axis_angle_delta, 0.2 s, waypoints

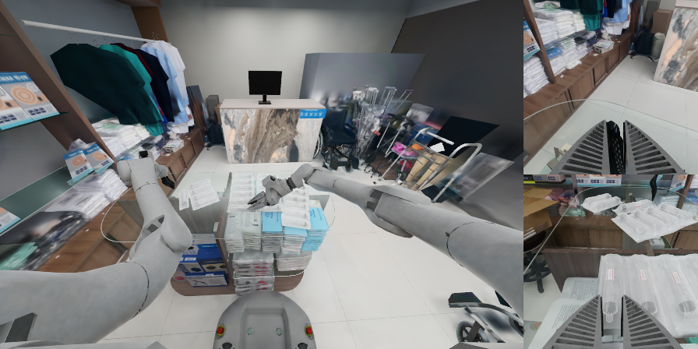R 553 82 22, -4 79 -62, 100 5 0, 25. L 707 581 126, 74 35 -58, 43 -90 0, 20. Base. Camera 56 24 632, 78 0 -62, 0 -100 1

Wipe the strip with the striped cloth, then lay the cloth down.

right rotation: -0.84 -0.20 -0.51 0.1; gripper: 2.0
left position: 0.7 0.3 -1.0; gripper: 1.5
base: 0.0 0.0 0.0
